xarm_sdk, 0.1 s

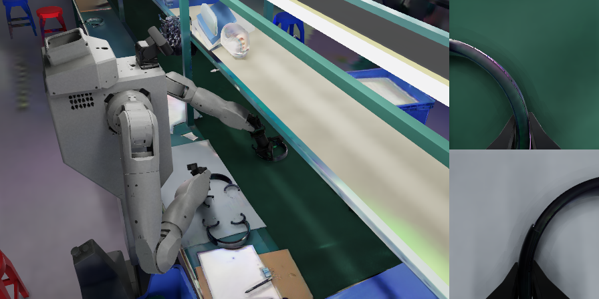R 261 43 26, 3 58 -81, 100 -5 1, 12. L 705 166 11, 39 -26 -88, -57 -82 0, 12. Camera -184 -1433 1304, 31 77 -56, 93 -37 0
right.set_servo_cartesian([261.0, 43.5, 25.9, 179.4, -35.4, 87.7])
right.set_gripper_position(112)
left.set_servo_cartesian([705.2, 165.6, 11.4, -180.0, -27.9, -34.5])
left.set_gripper_position(112)

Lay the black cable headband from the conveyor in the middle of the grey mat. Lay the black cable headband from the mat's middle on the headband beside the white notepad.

right.set_servo_cartesian([261.6, 41.9, 31.3, 179.2, -35.5, 87.8])
right.set_gripper_position(0)
left.set_servo_cartesian([700.7, 162.7, 23.9, -179.8, -27.9, -34.5])
left.set_gripper_position(0)
